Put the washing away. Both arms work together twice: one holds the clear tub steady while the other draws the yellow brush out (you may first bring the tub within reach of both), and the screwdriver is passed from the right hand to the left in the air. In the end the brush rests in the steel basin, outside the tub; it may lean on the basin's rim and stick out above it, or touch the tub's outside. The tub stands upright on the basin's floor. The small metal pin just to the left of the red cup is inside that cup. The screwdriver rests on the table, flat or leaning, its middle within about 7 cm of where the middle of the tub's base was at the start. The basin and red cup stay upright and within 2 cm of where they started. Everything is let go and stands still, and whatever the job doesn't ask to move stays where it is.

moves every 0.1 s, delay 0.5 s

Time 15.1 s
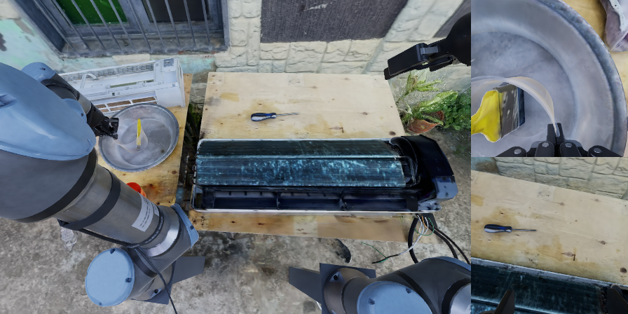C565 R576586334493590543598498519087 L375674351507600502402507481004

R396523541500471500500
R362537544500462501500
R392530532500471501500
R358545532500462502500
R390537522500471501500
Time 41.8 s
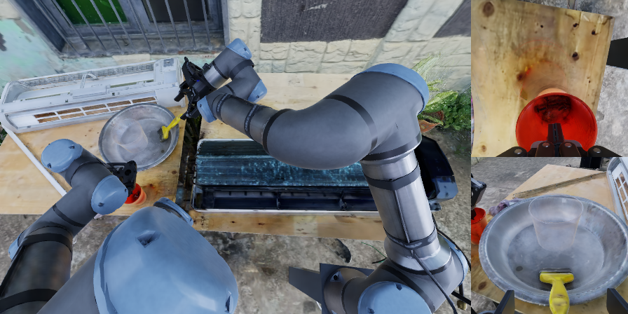C565 R435663370423556470464500593087 L396686298497600501512501401003

hold
hold
L500500500500500500514
L500500500500500500512
L500494500500500500512
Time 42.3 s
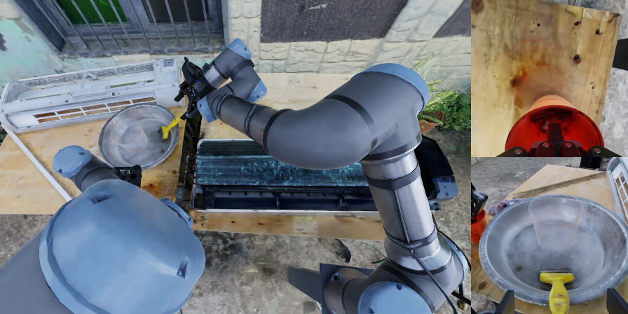C565 R435663370423556470464500593087 L396689298497600501512501401003

L500488500500500500512
L500486500
L499481501
L499479501
L499481500
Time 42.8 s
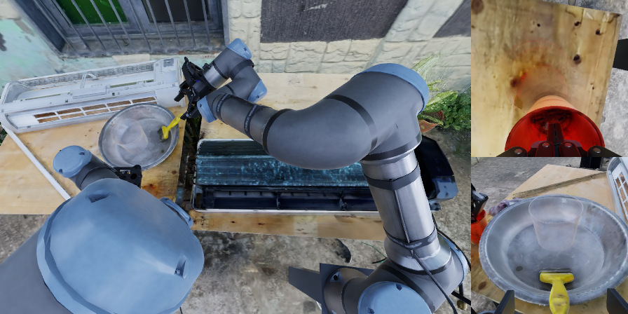C565 R435663370423556470464500593087 L396690298498600501512501401013

L499480500
L499479500
L499481500
L499480500500500500540
L499478500500500500540
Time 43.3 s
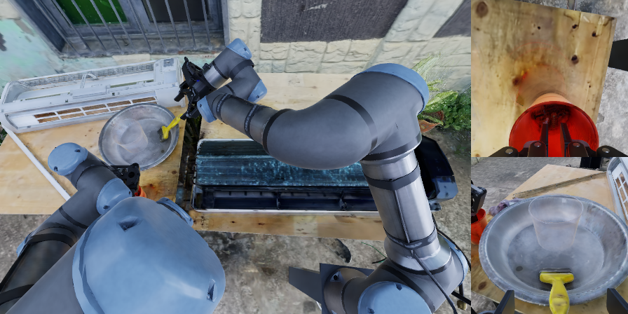C565 R435663370423556470464500593087 L397685298498600501512501401015

L499477500500500500540
L499481500500500500540
L499487500500500500540
L499492500500500500540
L499495500500500500533
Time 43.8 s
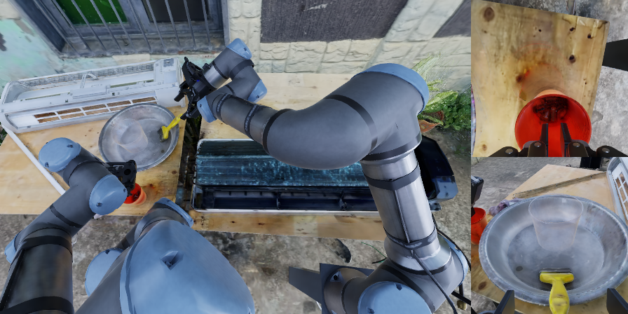C565 R435663370423556470464500593087 L397679298498600500512501401015

L499497501500500501533
L499498501500500501522
L499499500500500501508
hold
hold
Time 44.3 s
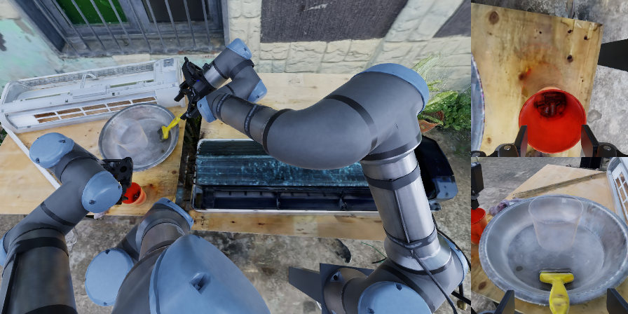C565 R435663370423556470464500593087 L397675298498600500512501401066

hold
hold
hold
hold
R503502501500501499500
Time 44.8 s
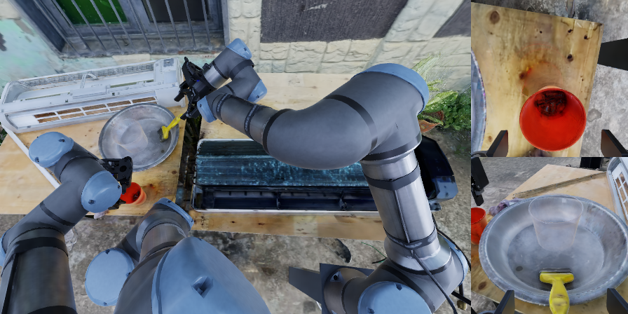C565 R435663370423556470464500593087 L396675298497600500512501401087

R512506506501503495500
R527513512503505489500
R547519519505508483500
R568524525508510476500
R590529528509511470500
R611531528510512464500
R629529524511512460500
R605521517508509468500
R614517512508508467500
R621512507507506466500
